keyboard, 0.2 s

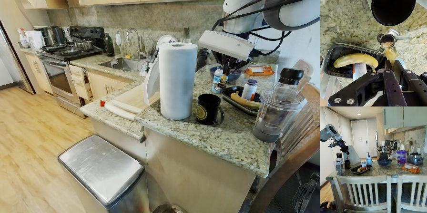R 238 185 543, 16 90 40, -72 -17 68, 10. Camera 381, -1 52 85, 100 2 0

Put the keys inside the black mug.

> a7 f2 s5 i1 q1 l1 x10
